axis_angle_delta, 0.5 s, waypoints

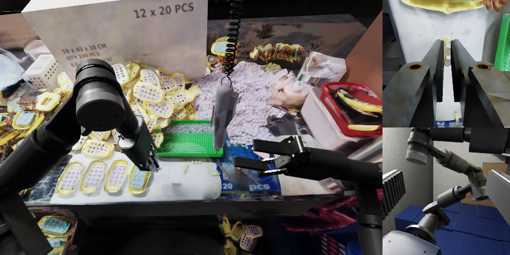R 421 -118 280, 1 97 25, 4 25 -97, 72. L 470 107 88, -3 -6 -100, 100 -4 -2, 6. Camera 262 -34 597, 57 5 -82, 4 -100 -4

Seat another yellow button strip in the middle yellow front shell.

right position: 0.0 0.0 0.0; rotation: -0.11 0.60 0.79 0.5; gripper: 7.5
left position: 2.8 22.2 -4.0; rotation: 0.13 -0.50 0.86 2.5; gripper: 0.2
